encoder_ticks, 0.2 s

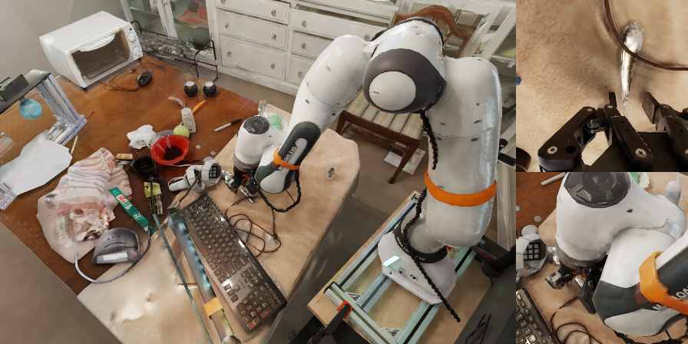R joints 15 28 5 -132 -15 172 32, 525 220 22, 19 8 -98, -3 100 8, 35. Camera 37 560 888, 45 -40 -80, -66 -75 0
2219,2363,2107,543,1882,4003,2409,35

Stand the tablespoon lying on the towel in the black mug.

2226,2364,2094,539,1876,4011,2415,35
